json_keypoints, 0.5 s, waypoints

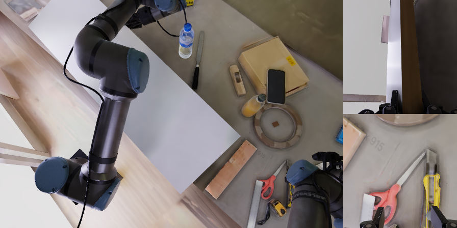R 557 -350 97, -12 19 -97, 59 -77 -23, 63. L 600 639 102, -70 61 -37, 45 -3 -89, 29. Camera 244 -3 981, 22 19 -96, 67 -75 0
{"right": {"points": [571.3, -372.7, 213.9, 532.0, -317.6, 106.5, 581.2, -381.7, 87.7]}, "left": {"points": [684.1, 565.4, 146.7, 610.9, 637.8, 80.4, 589.0, 639.2, 124.3]}}

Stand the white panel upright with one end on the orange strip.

{"right": {"points": [616.6, -313.1, 194.0, 544.5, -220.9, 144.9, 586.1, -258.1, 83.8]}, "left": {"points": [684.1, 565.3, 146.8, 604.4, 638.1, 93.5, 595.5, 638.7, 111.4]}}
